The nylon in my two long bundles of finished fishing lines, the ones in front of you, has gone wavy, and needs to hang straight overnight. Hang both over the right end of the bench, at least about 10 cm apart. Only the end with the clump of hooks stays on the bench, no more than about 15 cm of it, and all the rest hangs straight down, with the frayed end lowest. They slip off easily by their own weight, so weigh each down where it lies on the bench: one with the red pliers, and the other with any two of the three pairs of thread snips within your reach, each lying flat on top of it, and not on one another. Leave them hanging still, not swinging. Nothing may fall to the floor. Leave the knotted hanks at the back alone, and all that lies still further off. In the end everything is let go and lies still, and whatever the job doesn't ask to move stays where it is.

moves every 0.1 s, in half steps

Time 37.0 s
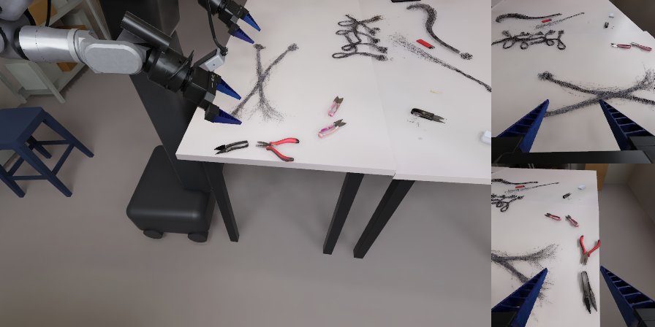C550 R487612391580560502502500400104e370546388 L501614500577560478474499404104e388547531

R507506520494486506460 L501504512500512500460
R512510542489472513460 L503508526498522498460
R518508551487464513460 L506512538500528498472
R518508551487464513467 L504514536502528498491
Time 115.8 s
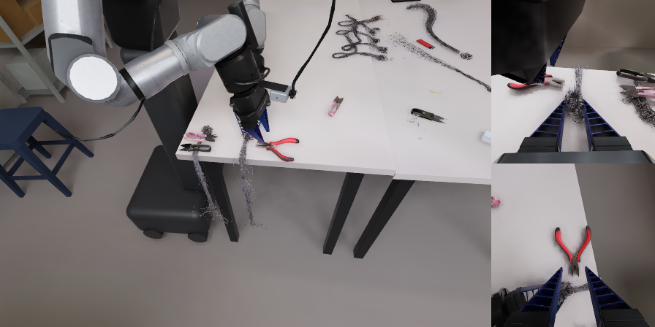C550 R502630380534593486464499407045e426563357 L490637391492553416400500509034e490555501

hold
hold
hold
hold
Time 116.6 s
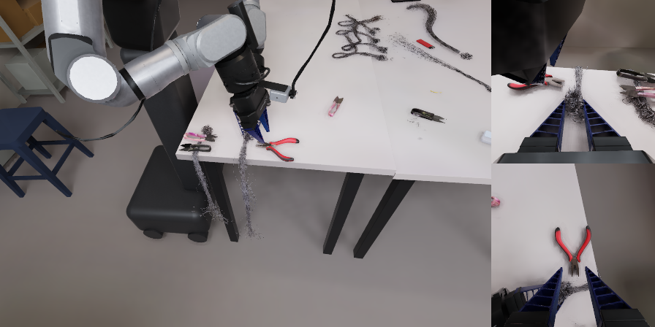C550 R502630380534593486464499407045e426563357 L490637391492553416400500509034e490555501

hold
hold
hold
hold
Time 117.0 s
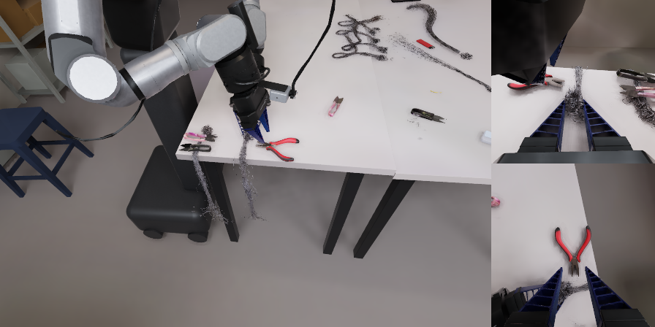C550 R502630380534593486464499407045e426563357 L490637391492553416400500509034e490555501

hold
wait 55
R504512498 L500500498500500500504
R506522498
R506526496 L500500498
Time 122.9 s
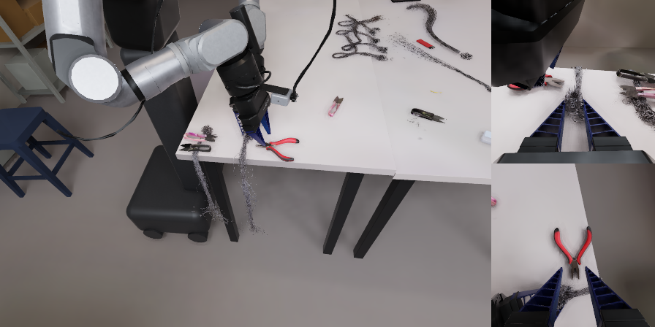C550 R503633380535593486464499407045e426563358 L490637391492553416400500509034e490555501

R504520498502500500500 L500502498
R504516498 L500502496
R502514498
R500512498
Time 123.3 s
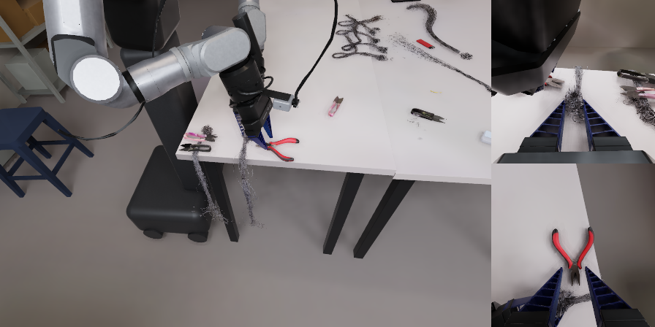C550 R504636380535593487464500407045e426563358 L490637391492553416400500509034e490555500

R500512498
R502512498 L500500498
R502512498
R502506500500500500494
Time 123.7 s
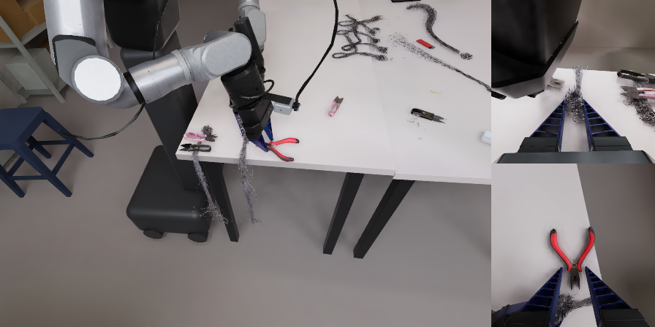C550 R504638379535593487464500407045e426564359 L489638391492553416400500509034e490555500

R500502500500500500494
R500500500500500500487
R500500500500500500487
R500500500500500500487
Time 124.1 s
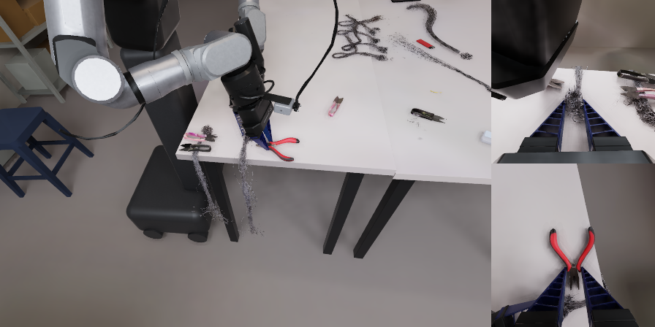C550 R504638379535593487464500407029e426564359 L489638391492553416400500509034e490555500

R500500500500500500487
R500500500500500500487
R500500500500500500487
R500500500500500500494
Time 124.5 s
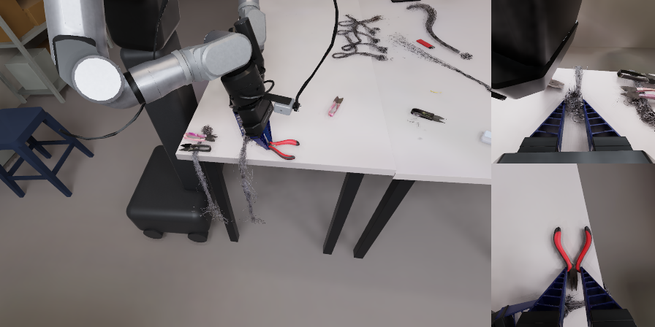C550 R504638379535593487464500407027e426564359 L489638391492553416400500509034e490555500

R500500500500500500494
R500500500500500500494
R500500500500500500504
hold
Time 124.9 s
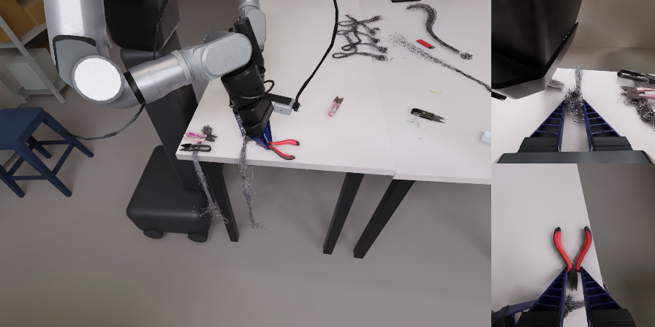C550 R504638379535593487464500407027e426564359 L489638391492553416400500509034e490555500

hold
hold
hold
hold
